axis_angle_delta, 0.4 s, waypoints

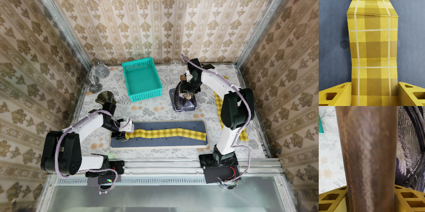R 386 -176 109, 20 23 -95, 4 -97 -23, 36. L 179 187 32, -8 -48 -87, -100 7 6, 44. Camera -124 1 852, 50 -1 -87, -7 -100 -3

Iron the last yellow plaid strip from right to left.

right position: -1.2 1.0 -2.0; rotation: 0.67 0.64 0.39 5.9; gripper: 0.0
left position: 0.8 -1.7 0.1; rotation: -0.06 -0.86 0.50 2.9; gripper: 0.0
